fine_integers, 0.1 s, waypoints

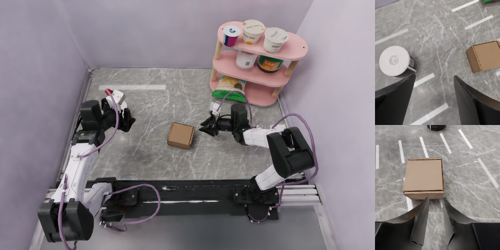R 296 -81 116, 28 92 -27, 96 -28 2, 28. L 296 247 211, 79 -44 -43, -48 -88 2, 72. Camera -187 17 949, 51 -3 -86, -2 -100 3
29567,-8073,11591,-16425,-12417,-12598,2788,29577,24740,21097,23710,-5865,14830,7168

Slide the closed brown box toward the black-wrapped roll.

27112,-8551,9578,-16151,-12298,-12279,4566,30874,27751,21463,21650,-7328,15153,7298
